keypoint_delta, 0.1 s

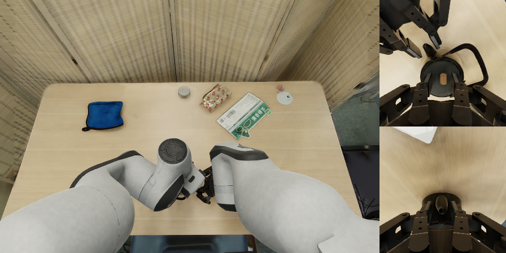R 21 842 150, -62 77 15, -23 0 -97, 30. L -42 811 163, 0 100 -1, -65 0 -76, 30. Camera 895, -1 90 43, 100 1 0

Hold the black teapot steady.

R500499498501500505499499496 L500500500497500496503500503
